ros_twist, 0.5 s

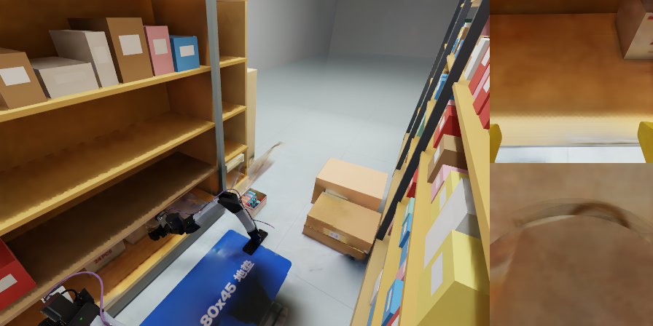R 437 -25 74, 94 27 -23, 27 -96 -2, 87. L 276 452 178, 84 2 -55, 3 -100 0, 93. Camera -503 427 1073, 49 -69 -53, -82 -58 0

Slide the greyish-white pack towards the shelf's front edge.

right_twist: {linear: {x: 0.001, y: 0.000, z: 0.001}, angular: {x: 0.00, y: 0.00, z: 0.00}}
right_gripper: {position: 0.093}
left_twist: {linear: {x: 0.000, y: 0.000, z: 0.000}, angular: {x: 0.00, y: 0.00, z: 0.00}}
left_gripper: {position: 0.093}
